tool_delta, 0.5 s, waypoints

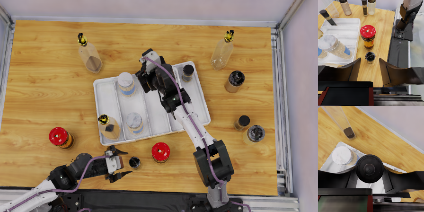R -42 1318 466, -52 52 68, 80 0 60, 65. L -115 1325 134, 91 34 23, 24 0 -97, 62. Camera 1465, 0 97 25, 100 0 0

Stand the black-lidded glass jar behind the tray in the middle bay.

R451501530500502500487 L463494537503500500499
